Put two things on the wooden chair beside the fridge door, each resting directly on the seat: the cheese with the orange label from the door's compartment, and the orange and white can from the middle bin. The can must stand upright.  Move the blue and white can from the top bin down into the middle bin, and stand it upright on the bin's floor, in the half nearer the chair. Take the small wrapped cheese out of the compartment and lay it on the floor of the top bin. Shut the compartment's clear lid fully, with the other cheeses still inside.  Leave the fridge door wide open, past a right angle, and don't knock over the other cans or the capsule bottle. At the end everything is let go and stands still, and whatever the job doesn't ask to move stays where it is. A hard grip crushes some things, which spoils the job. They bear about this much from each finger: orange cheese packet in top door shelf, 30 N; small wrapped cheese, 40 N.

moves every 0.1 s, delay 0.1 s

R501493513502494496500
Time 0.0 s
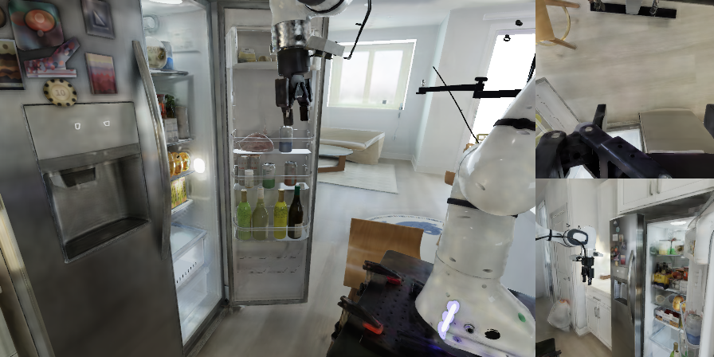C518 R519521415513599499449506414088e617454361

R502486527504488493500
R502483530504487492500
R501478537504485490500
R502476542505483488500
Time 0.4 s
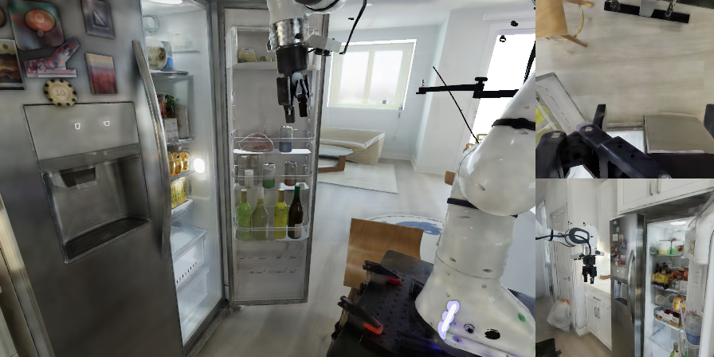C518 R520519421518598505459512410088e614453363

R501478538504485490500
R500477540504484489500
R501475542505483488500
R501477537504485489500
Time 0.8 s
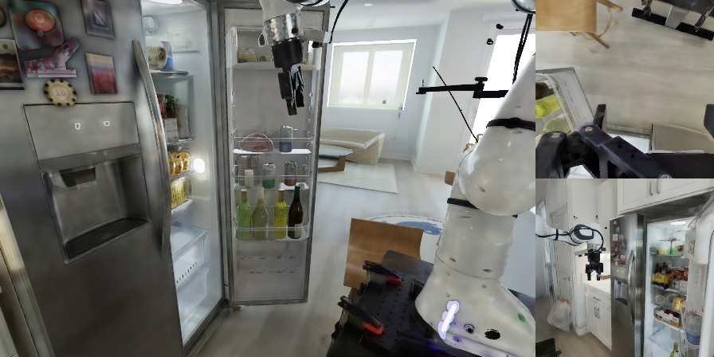C518 R521513432526595514475521405088e609453367

R501476539504484489500
R502474542504483488500
R502477538504485490500
R502475539504484489500
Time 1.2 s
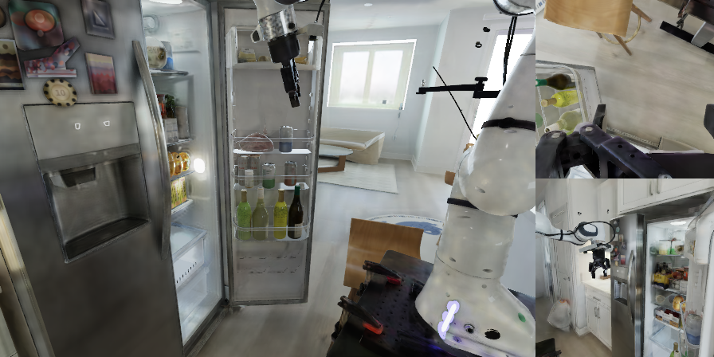C518 R521507443532592524493527404088e604453371

R502474542505483488500
R502477536504485489500
R502476538504485489500
R502475541504484488500
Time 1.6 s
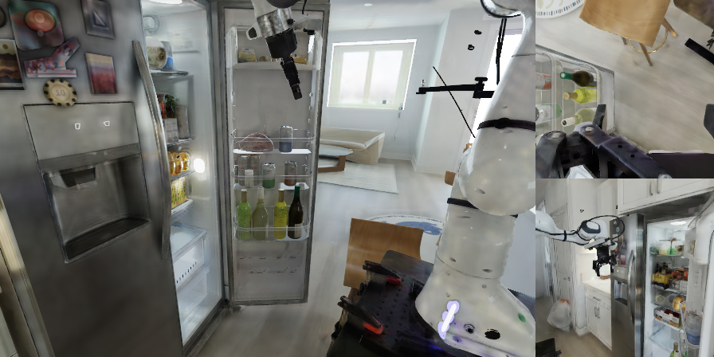C518 R522502453537587534510532406088e601453373

R502477537504486490500
R502476539504485490500
R501474542505483489500
R500477538505484491500
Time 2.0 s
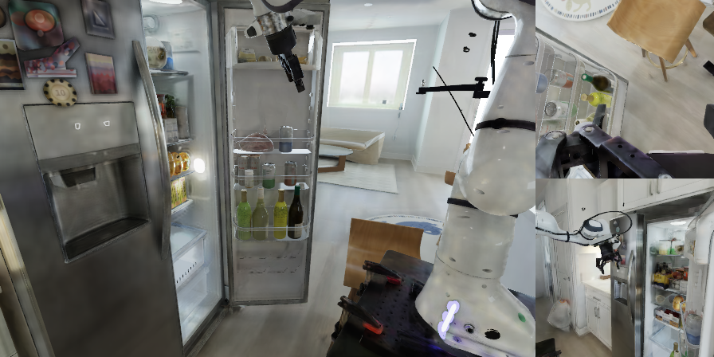C518 R523496463540581544528535410088e599454375

R499476541505483490500
R499475543505482490500
R498478539505484491500
R499477541505484490500
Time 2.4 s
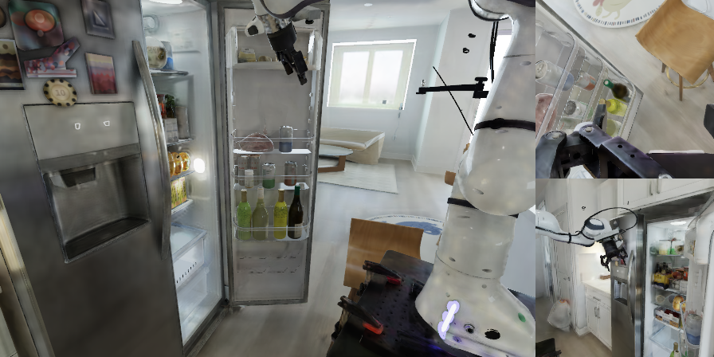C518 R524490474540574554545536418088e598454376

R499475543506482489500
R499478538505484491500
R499477540505484490500
R500475543506483490500
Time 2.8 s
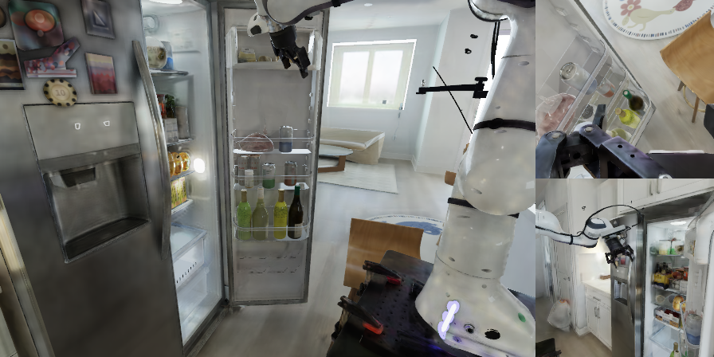C518 R524485484537568563560535428088e598454377

R499478538505484491500
R500477540505483490500
R501476541506482489500
R500479536505484490500
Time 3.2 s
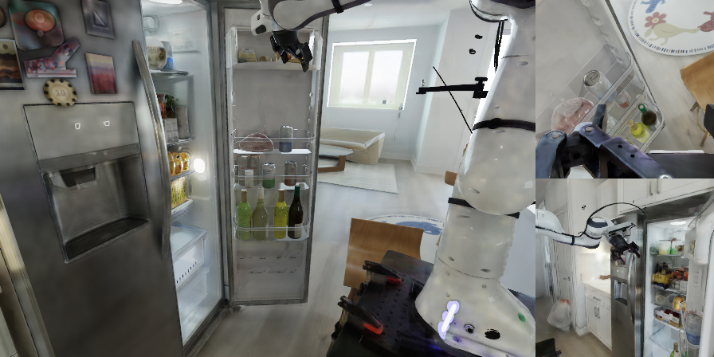C518 R524478495532561572574532440088e598454378

R501479538506484490500
R501478540506482489500
R501480535506484490500
R502480537506484489500
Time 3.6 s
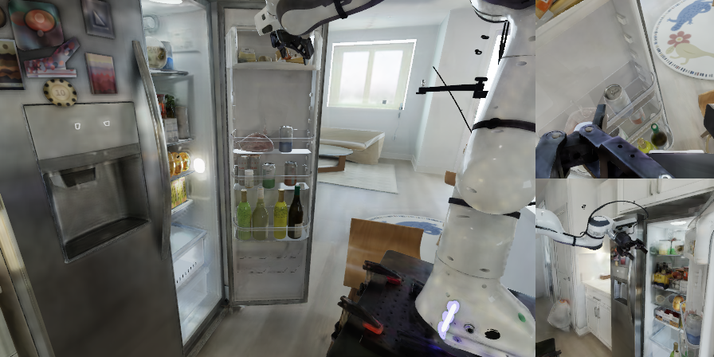C518 R524473505526555579583528453088e599454378

R502478539506483488500
R501481533505484490500
R501480536506484489500
R501477539506482489500
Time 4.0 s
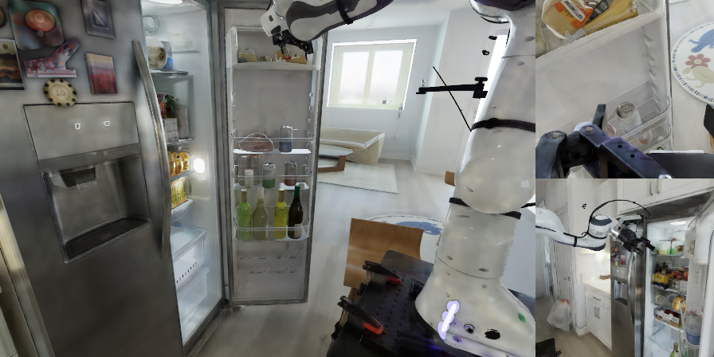C518 R525467516518548586593521469088e600454380

R500480534506485490500
R501478537506484490500
R499477536506485490500
R498477536506485490500
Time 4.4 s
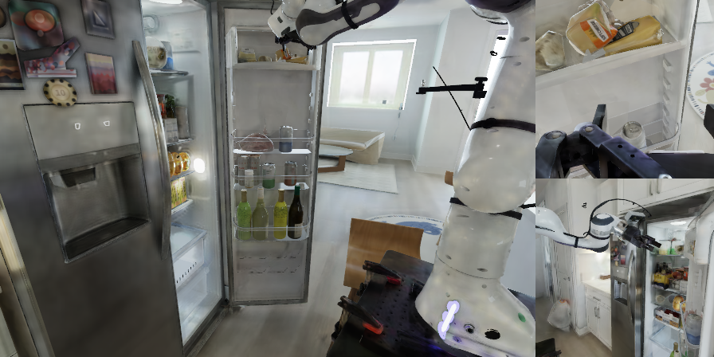C518 R526462526508542590598513486088e600454382

R498482527505490493500
R497485524504491494500
R495486521503491495500
R495486520503491495500
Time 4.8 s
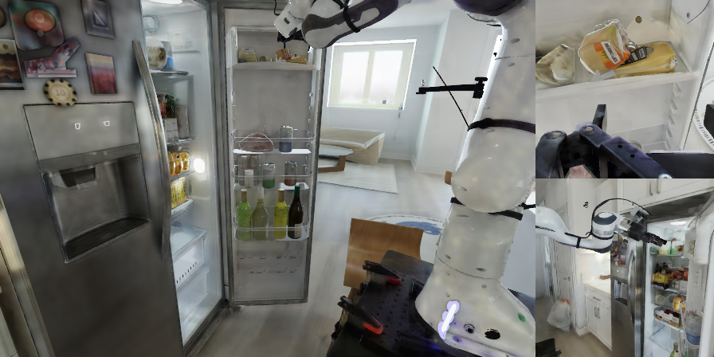C518 R526458533502538593600507496088e600455384

R497487519502493496500
R497489517502494497500
R497490515501494497500
R496491514501494498500
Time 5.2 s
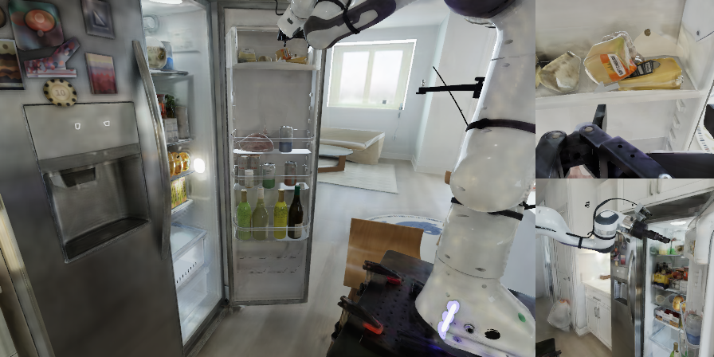C518 R526456536498536593600502501088e599455386

R497491514501494498500
R497491513502495498500
R497492511502496499500
R497494508
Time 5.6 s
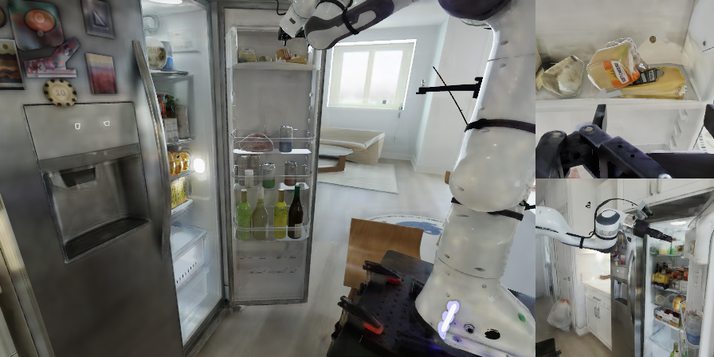C518 R526455539495535594600500505088e599456387

R497494506
R497495505
R498495505
R498495505
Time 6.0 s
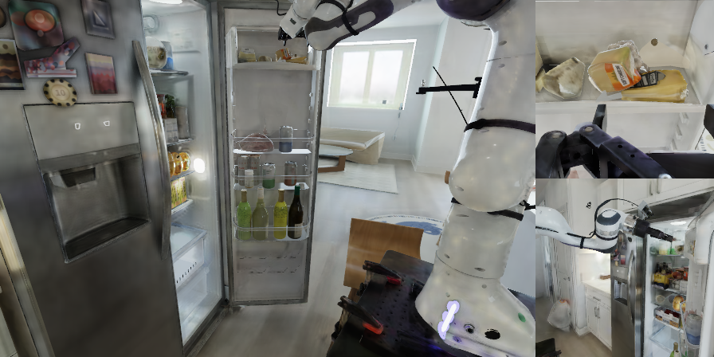C518 R525455539494534594600500506088e598456388

R498496505
R499497504
R499499502
hold
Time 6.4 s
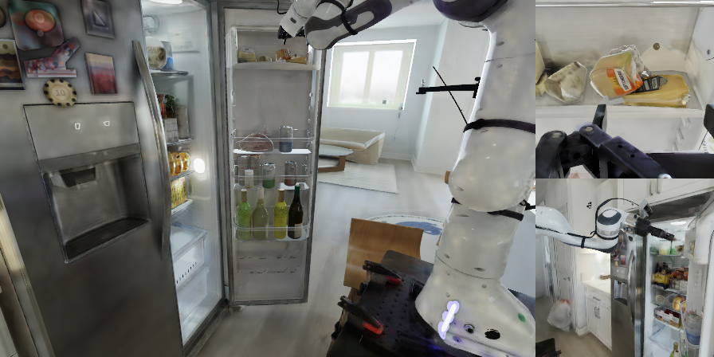C518 R525453541493534594600500507088e598456389

hold
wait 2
R491502505501503493495
R481504512503506486495
R473505517505509480495
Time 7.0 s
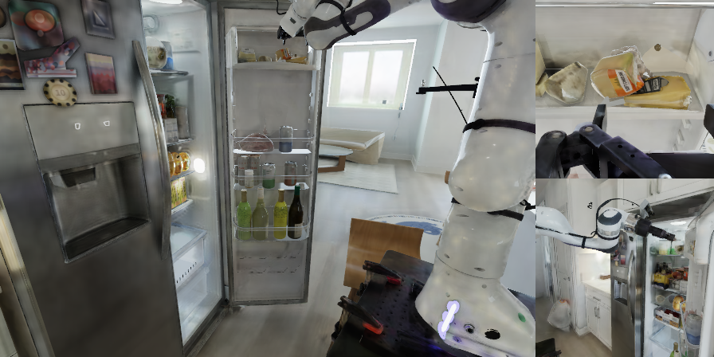C518 R524454542495534594600496506083e595457391

R466505521506510477500
R468503525506510478500
R473500528506510480500
R484497531506508486500
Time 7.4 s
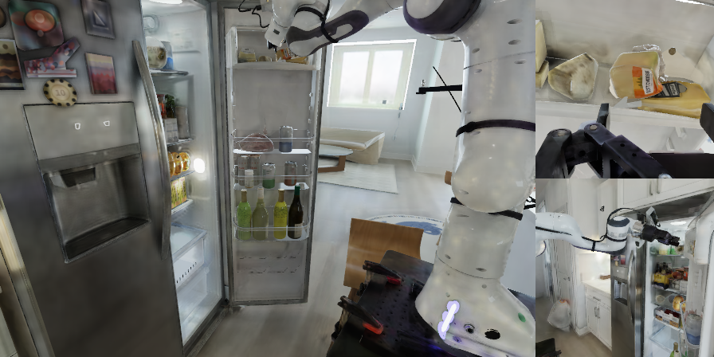C518 R515458547509530595597475499082e586462398

R493496532505506490500
R501495531505505494500
R506494528504504496500
R507495524503504497500
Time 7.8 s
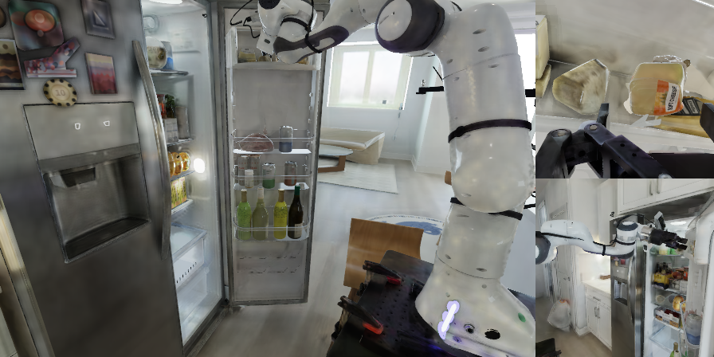C518 R512460556514527595595468495082e579468405

R505494516502503498500
R503495513
R502496511
R503497510
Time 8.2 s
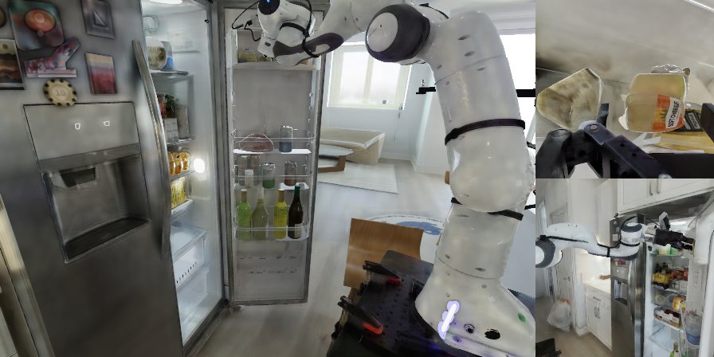C518 R513460560515525596594467494082e577471409

R503498510
R503499510
R503499511
R502498509
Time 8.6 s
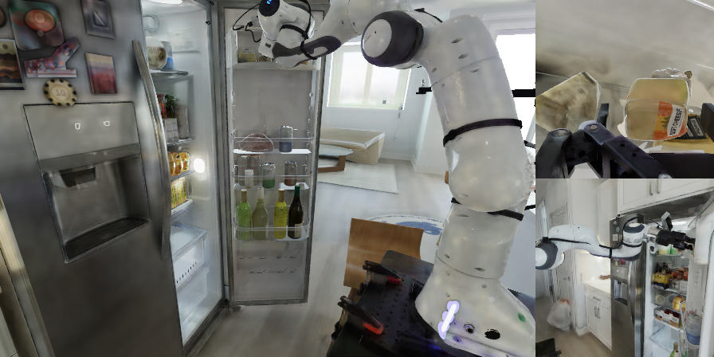C518 R514461563516525595594466493082e575473412

R501497506
R500497503
R500496501
R500496500
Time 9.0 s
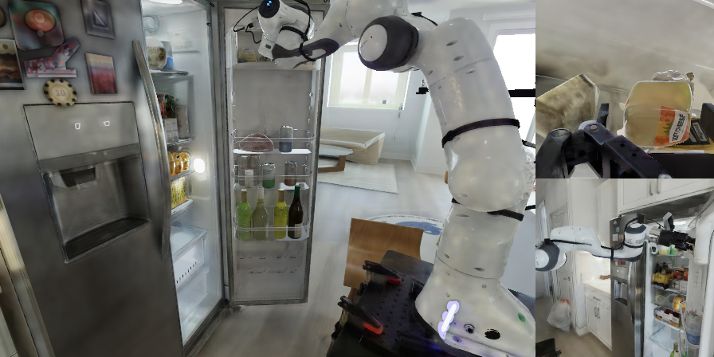C518 R514461565516525595594466493082e575474413

R500497500
hold
hold
hold
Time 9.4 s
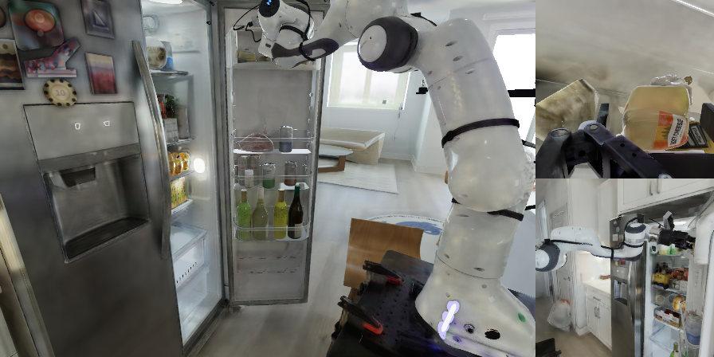C518 R514460565516524596594467493082e575474413

hold
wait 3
R501500499500500500477
R501500499500500500477
R501500499500500500480
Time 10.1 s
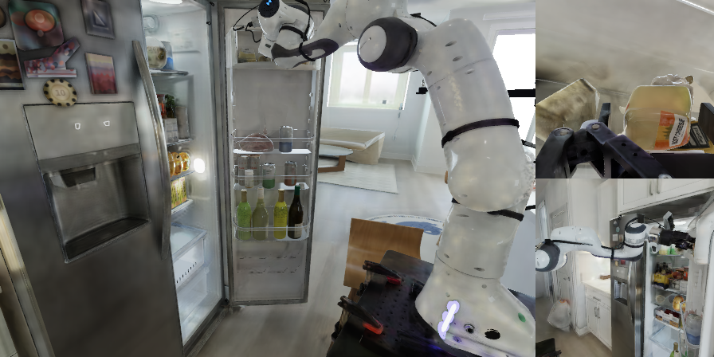C518 R514460565516525596594467493070e575474413

R501500499500500500490
hold
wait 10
R501500499500500500506
R501501499500500500506
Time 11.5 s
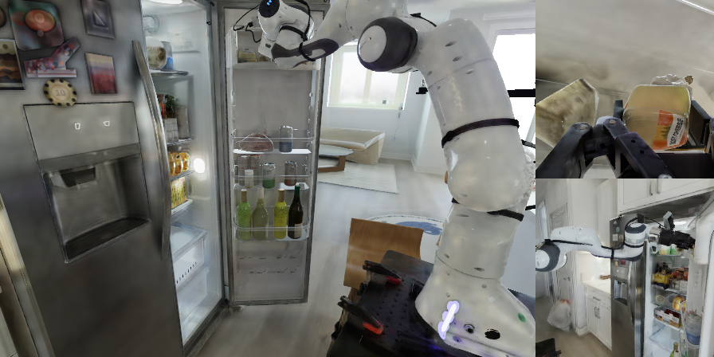C518 R514460565516525596594467493061e575474413

R501501499500500500496
R501500499500500500492
R500500500500500500494
hold
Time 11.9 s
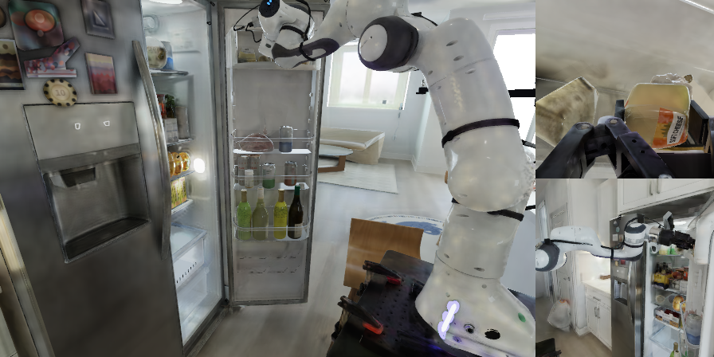C518 R514460564516525595594467493058e575474413

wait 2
R500500500501500500506
R500500500501500500506
R500500500501500500496
R499499500501500501492
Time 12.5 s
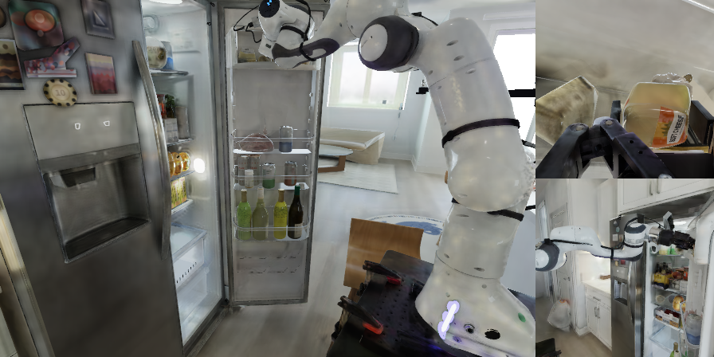C518 R514460565516525595594466493062e575474413

R499499500501500501494
hold
hold
hold
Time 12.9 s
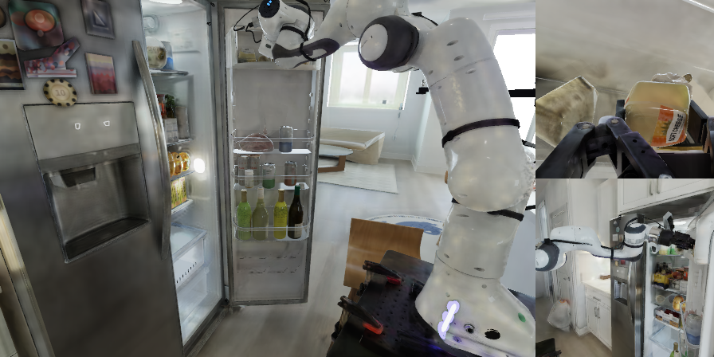C518 R514460565517525596594467492056e575474413

R499490499
R499481499
R499472498
R498467498
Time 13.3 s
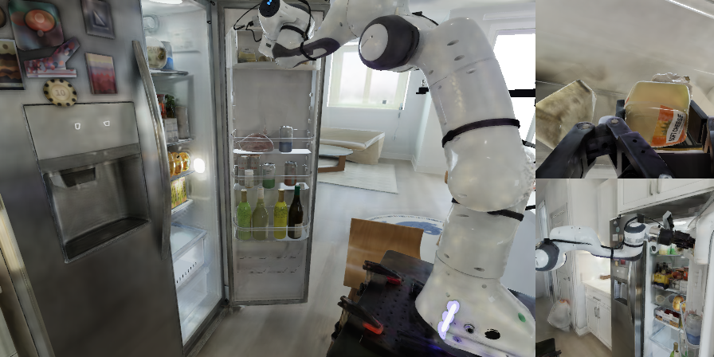C518 R515458564516524596594467492056e575474413

R498476499
R499486501
R499495504497500499500
R499500505497500499500
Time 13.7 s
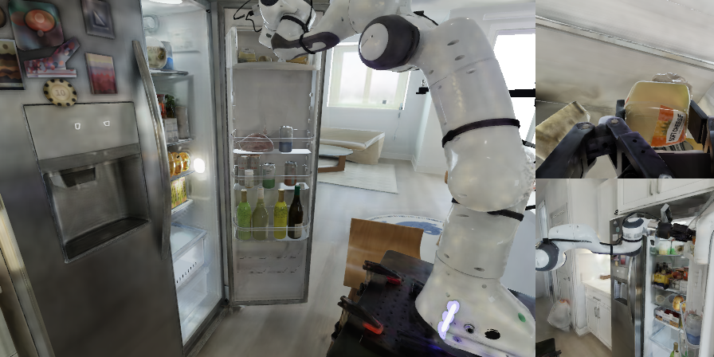C518 R514451562516522596594468492056e575474413

R499501506497500499500
R499501506
R498498505
R498493503
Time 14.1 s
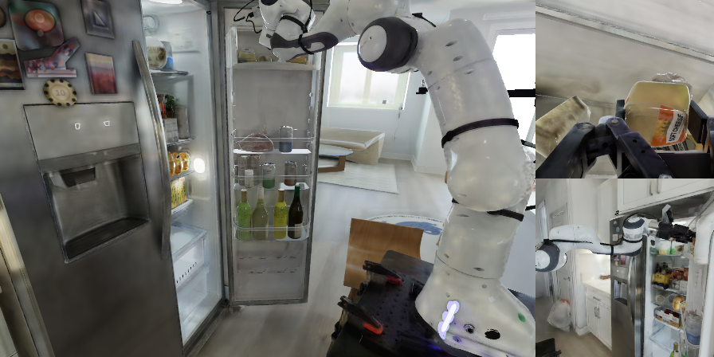C518 R514454564516526595594467493056e574475414

R499489501
R500488499
R500491498
R500496498
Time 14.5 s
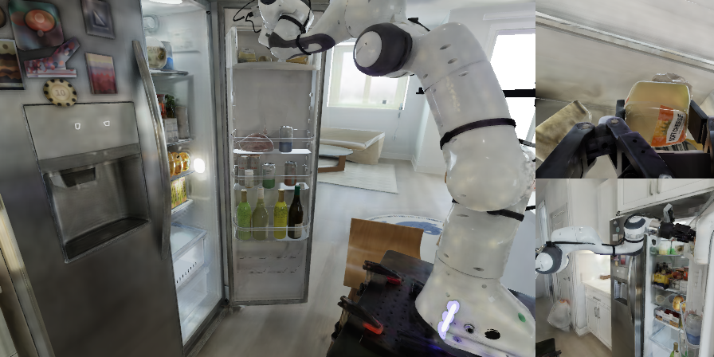C518 R514451564516525595594467493056e573477415

hold
R500503500
R500503500
R501502500
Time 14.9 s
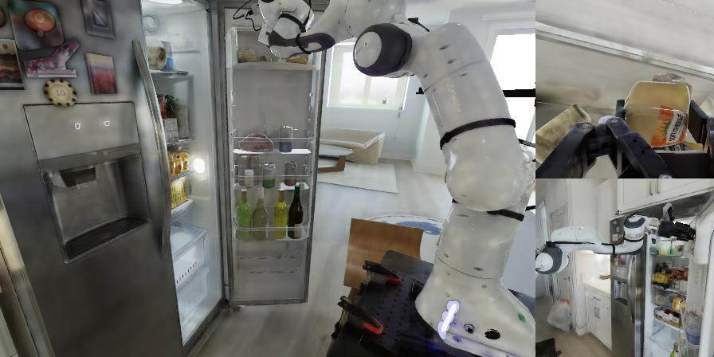C518 R514451564516525596594467493056e573477415

hold
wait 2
R498501484
R495501469
R493501460
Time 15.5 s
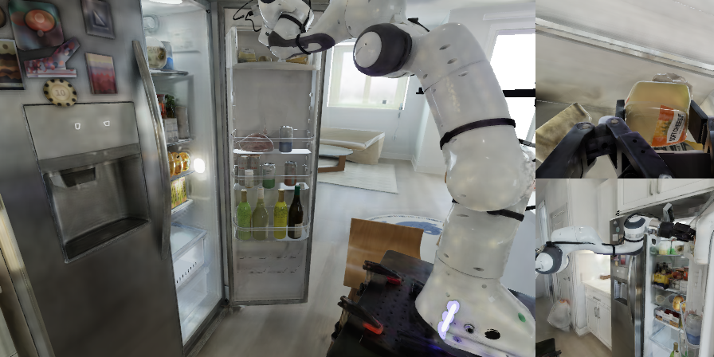C518 R513451563516525595594467493056e574475414

R494500450
R497501445
R501502447
R504508446500502500500
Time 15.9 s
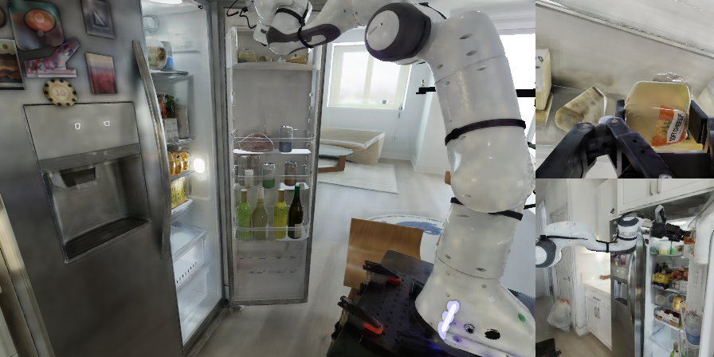C518 R509451553515525596594467494056e576470407

R506512445501503500500
R507513455501503500500
R511524461501504501500
R516533468501506501500
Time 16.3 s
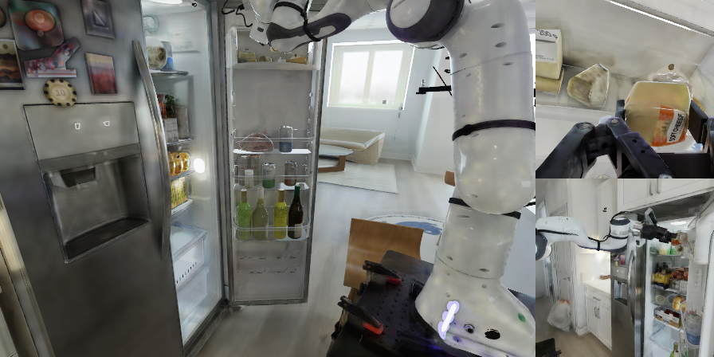C518 R508454539517526595594466492056e581463397

R518539471501507501500
R519543474501508501500
R520543476501508501500
R521542477502508501500
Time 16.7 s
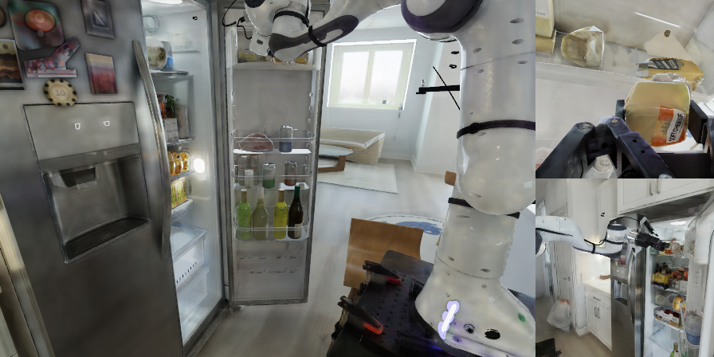C518 R512467534525527593593466485056e584460393

R518531481502507501500
R518530481502507501500
R518531481503507501500
R519535481503508501500
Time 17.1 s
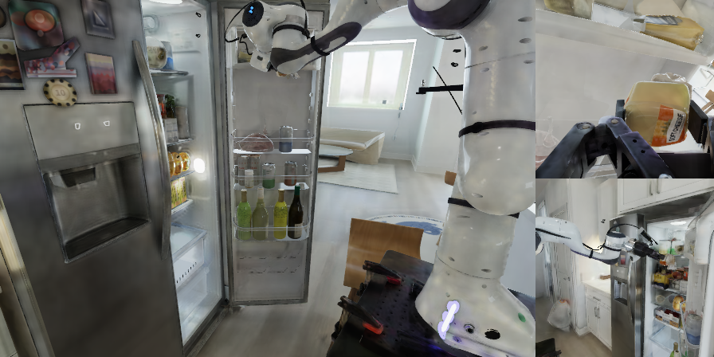C518 R517479530532529590592466479056e585459391

R516528483503506501500
R517528484503506501500
R520529484503506501500
R522532483504507501500
